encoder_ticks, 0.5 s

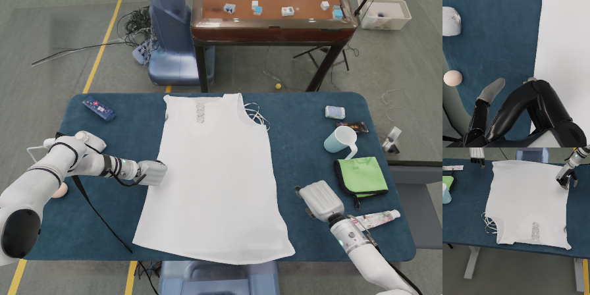R joints 39 -62 -11 -115 -55 66 -43, 324 -290 86, -8 19 -98, 93 37 0, 34, tips -17 94 122, -32 122 144, -28 70 86, -43 79 73, -62 80 69. L joints -81 -84 39 -39 134 60 -13, 448 263 52, 5 61 -79, -14 -78 -61, 35, tips 19 92 120, 43 121 144, 33 78 77, 44 84 63, 57 82 49. Camera 261 -30 745, 38 1 -93, -2 -100 -2
2487,1339,1921,740,1419,2796,1556,34,-17,94,122,-32,122,144,-28,70,86,-43,79,73,-62,80,69,1124,1088,2488,1600,3568,2726,1896,35,19,92,120,43,121,144,33,78,77,44,84,63,57,82,49

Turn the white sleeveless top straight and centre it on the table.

2487,1339,1921,740,1419,2796,1556,40,-17,94,122,-32,122,144,-28,70,86,-43,79,73,-62,80,69,1106,1164,2506,1551,3573,2763,1908,50,20,91,122,43,125,145,33,78,77,44,84,63,57,82,49
